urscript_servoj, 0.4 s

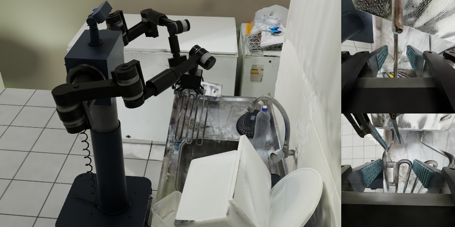R joints 11 93 -49 117 80 -36, 415 77 148, -8 42 -90, 99 -3 -10, 66. L joints -13 34 -112 81 -75 19, 388 162 97, 23 -30 -93, 95 27 15, 43. Camera 492 -1561 1166, -8 82 -56, 99 10 0
servoj([0.1851, 1.6166, -0.8545, 2.0480, 1.3885, -0.6301]) # right
rq_move(56) # right
servoj([-0.2244, 0.5878, -1.9612, 1.4123, -1.3124, 0.3276]) # left
rq_move(125) # left

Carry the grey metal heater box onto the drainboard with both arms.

servoj([0.2134, 1.5997, -0.8613, 2.0685, 1.4100, -0.6302]) # right
rq_move(49) # right
servoj([-0.2723, 0.5800, -1.9615, 1.3735, -1.3401, 0.3290]) # left
rq_move(123) # left
